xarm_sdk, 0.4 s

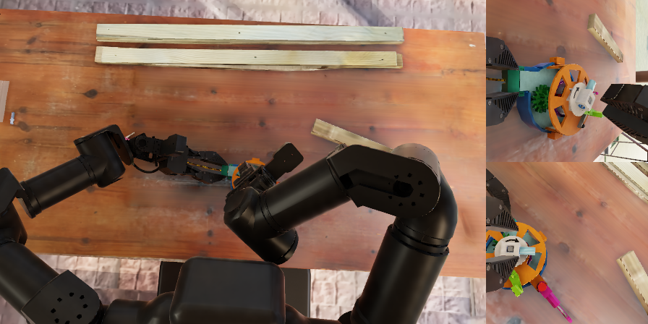R 334 -36 134, 36 1 -93, -65 -72 -26, 33. L 366 56 23, -3 -82 -57, -100 3 0, 30. Camera 141 -22 1122, 22 2 -97, 7 -100 0
right.set_servo_cartesian([334.0, -36.2, 133.8, -164.6, -14.5, -46.2])
right.set_gripper_position(258)
left.set_servo_cartesian([365.9, 55.9, 23.4, 179.7, -55.1, -91.6])
left.set_gripper_position(233)

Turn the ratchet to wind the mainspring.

right.set_servo_cartesian([331.6, -34.6, 126.4, -172.0, -7.8, -44.5])
right.set_gripper_position(264)
left.set_servo_cartesian([365.8, 55.6, 23.5, 179.8, -55.1, -91.7])
left.set_gripper_position(0)
